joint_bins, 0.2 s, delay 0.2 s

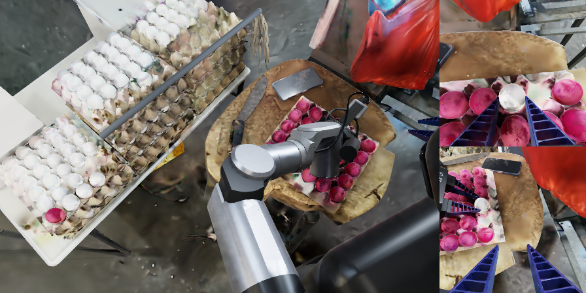R joints 90 -79 -41 -136 -37 -1 -57, 227 -401 260, 68 18 -71, 26 -97 0, 44. L joints -83 9 -94 -77 32 28 35, 334 -268 169, 27 -71 -66, -94 -35 0, 40. Camera 128 256 984, 36 -18 -91, -44 -90 0

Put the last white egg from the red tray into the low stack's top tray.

128 128 128 128 128 128 128 109 121 133 131 117 133 134 127 84
